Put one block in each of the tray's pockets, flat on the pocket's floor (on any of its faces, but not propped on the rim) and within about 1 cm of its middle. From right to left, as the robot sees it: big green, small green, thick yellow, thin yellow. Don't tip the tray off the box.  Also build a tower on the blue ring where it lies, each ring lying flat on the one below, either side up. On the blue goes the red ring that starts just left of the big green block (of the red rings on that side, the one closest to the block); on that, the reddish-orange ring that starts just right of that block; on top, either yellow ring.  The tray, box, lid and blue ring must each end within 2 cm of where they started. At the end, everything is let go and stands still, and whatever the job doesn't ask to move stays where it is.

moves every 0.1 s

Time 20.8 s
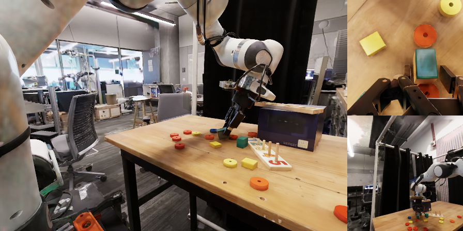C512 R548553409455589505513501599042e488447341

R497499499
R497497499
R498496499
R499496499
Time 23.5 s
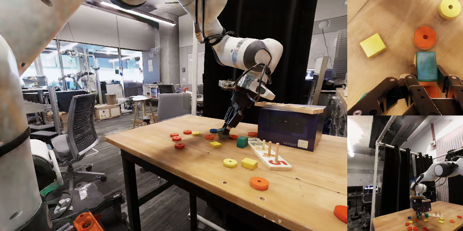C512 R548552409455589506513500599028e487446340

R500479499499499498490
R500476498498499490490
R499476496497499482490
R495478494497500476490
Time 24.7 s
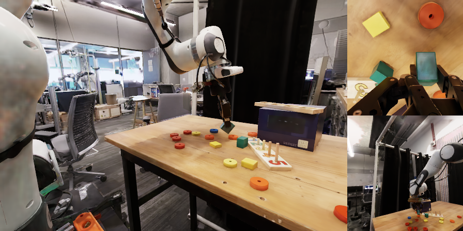C512 R550545407522597494513504599028e464427334

R483497480500499474490
R483499482500499475490
R484501484501499475490
R485502487501499475490
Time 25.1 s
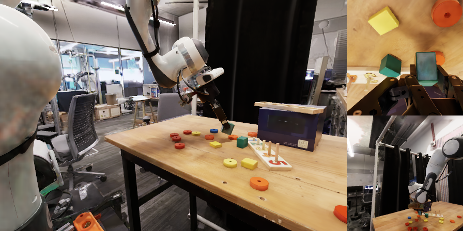C512 R549546403550586490514504599028e457425333

R486504489501498476490
R487506491500498477490
R490508492500499478490
R493511492499500485490
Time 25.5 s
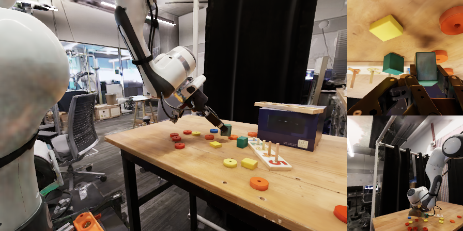C512 R547548402570571491513501599028e453425336

R495511493499500491490
R497510494499500497490
R499508494
R500506495
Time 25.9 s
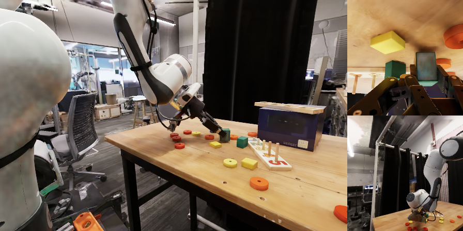C512 R546551401573567489514501599028e452427340

R499506496
R499505497
R498503498
R498501499
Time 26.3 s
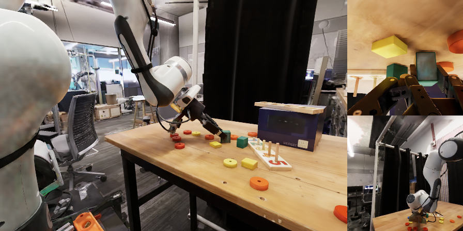C512 R547553401574567489514501599028e452428341

R498500499
R498500499
R498500499
R497500499
R497500498
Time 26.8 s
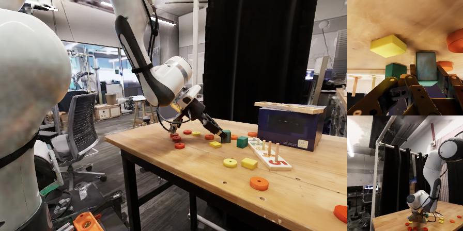C512 R547553401574567489514501599028e452428341

R497500498
R497500497
R497500498
R497500498
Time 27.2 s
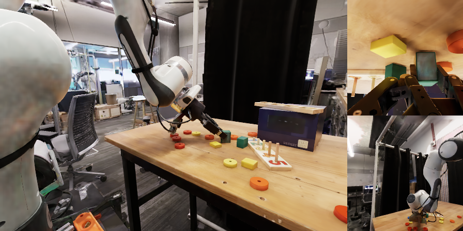C512 R547553401574567490513501599028e451428341

R497500498
R497500498
R497499498500500500524
R498499498500500500524
R499498499500500500524
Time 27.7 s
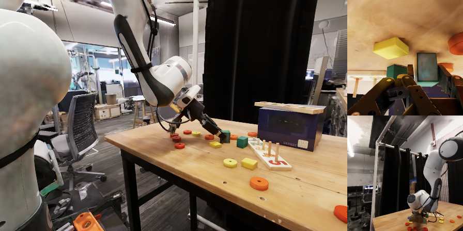C512 R546553400573567490513501599039e451427340

R500496500500500500518
R502485501500500500509
R502476502
R502476501497492503500
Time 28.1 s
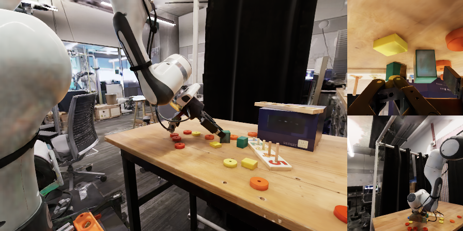C512 R545551401573568491512500599052e451426338

R502480499494486506500
R502486497492481509500
R502490497491479511500
R504491497490478511500
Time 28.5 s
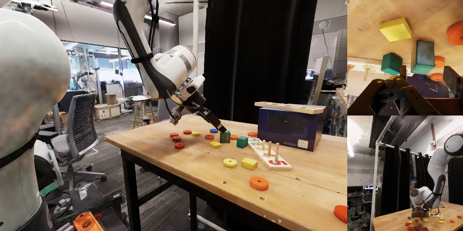C512 R545547401568573499494507600052e453423332

R503491498490477511500
R503492499491477512500
R502493500491478512500
R502493500491478512500
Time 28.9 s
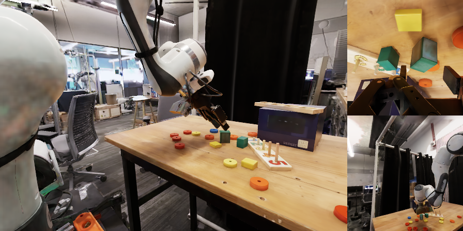C512 R545546401558581507470514594052e455421327

R501493501490478512500
R501493501490477511500
R501494501491477511500
R501494500491477511500
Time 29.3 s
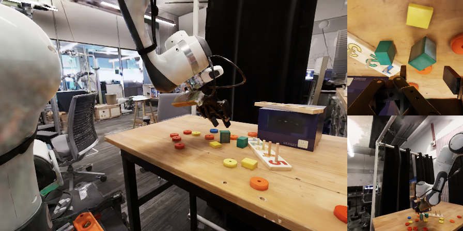C512 R545544401547588511448518583052e457420323

R501495500491477512500
R501495500491476512500
R501496499490476512500
R501496499490477512500
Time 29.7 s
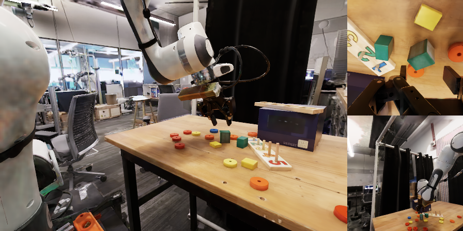C512 R545543401533593513428517567052e458420321

R502495501490477512500
R502495502490477512500
R502495503490477513500
R502496505490477513500
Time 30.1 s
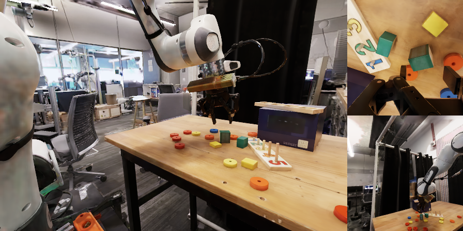C512 R544541399521597509413514547052e459420320

R503497506491477514500
R504500508491477514500
R506504509491477514500
R507510511493483512500
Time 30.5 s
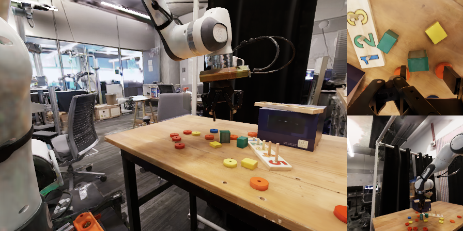C512 R544538398509600503403508525052e461421321

R507515512496488509500
R507518512497492508500
R505519511498494507500
R505517510498495507500
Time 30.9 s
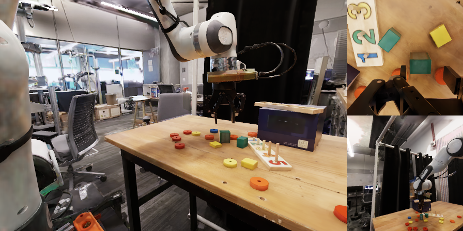C512 R546541398505600500401505516052e464423324

R504514510499496506500
R503511510500497505500
R502508510500499505500
R501506510501500505500
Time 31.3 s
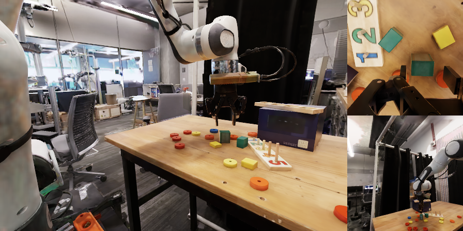C512 R546543399504600498401504513052e466424326

R500506509501500504500
R500506509501500504500
R501506507500500503500
R501505505
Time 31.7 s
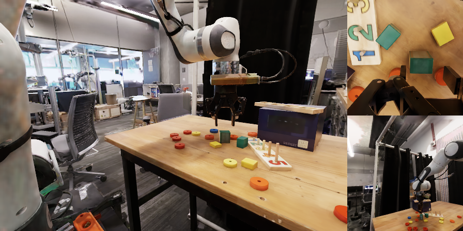C512 R546544400501600499401501513052e467425327

R501503503
R501501502
hold
R499498499
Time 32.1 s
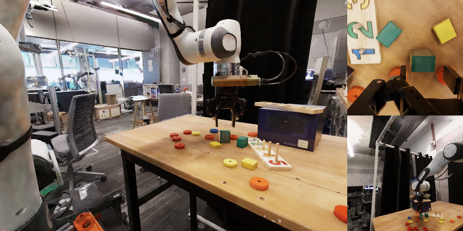C512 R547545401500600499401500513052e468426328

R499498499
R498498498
R498498498
R498498498
R498498498
R498498498
R498498498
R498505498
R498511497
R498515497
R500517499
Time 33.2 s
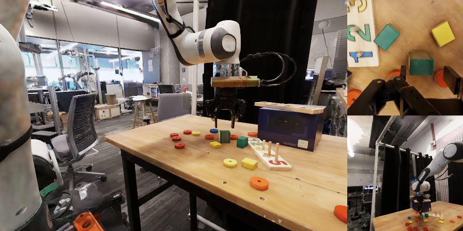C512 R546546400499600498401499513052e468426328

R502517501
R504517503502501499500
R505518503
R505518503
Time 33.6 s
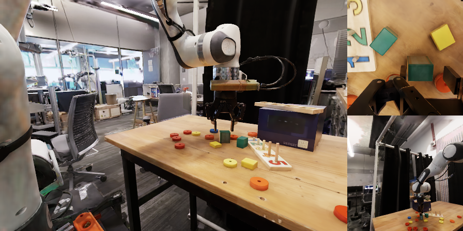C512 R545549399498600498401499514052e469427329

R505518504
R505515504
R505512505
R505509505
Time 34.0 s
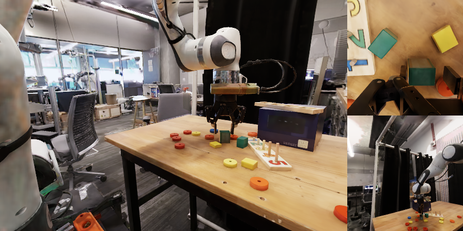C512 R545551399498600498401499514052e470427330

R505508505
R505507505
R505507504
R504507503
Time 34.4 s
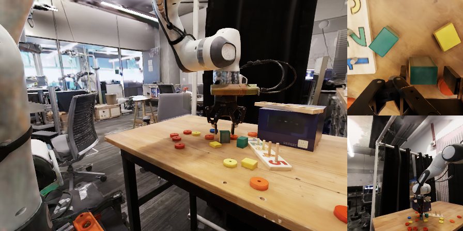C512 R546552400499600499401499514052e470428330

R502506502
R501503501
hold
hold
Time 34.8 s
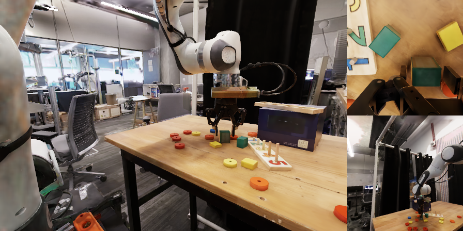C512 R546553400500600499401500514052e470428331

hold
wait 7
R500498500500500500460
R499499500500500500460
R499499500500500500460
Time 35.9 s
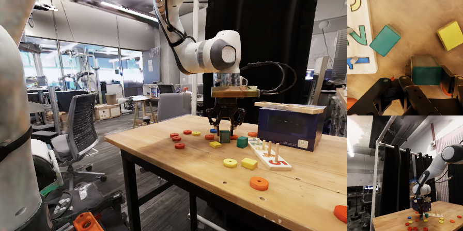C512 R546553400500600500401500514039e470428330

R499500499500500500460
R499501499500500500463
R499501499500500500463
R499501499500500500463
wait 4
R500489500
R500477500
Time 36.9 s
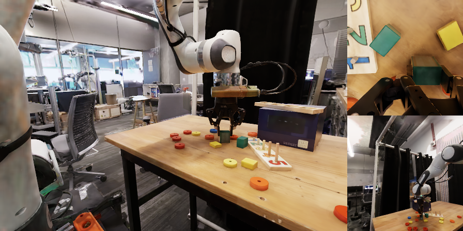C512 R547552401500600500401500514037e470428330

R507461497500505501490
R513449494500510502490
R525445490501518504490
R535446488501523504490
